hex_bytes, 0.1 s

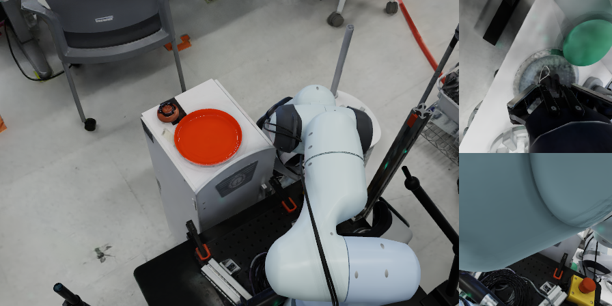R 166 1450 866, -29 95 9, -88 -30 36, 27. Camera 1068, 0 84 55, 100 0 0

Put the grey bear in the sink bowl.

800800800800800800ED8
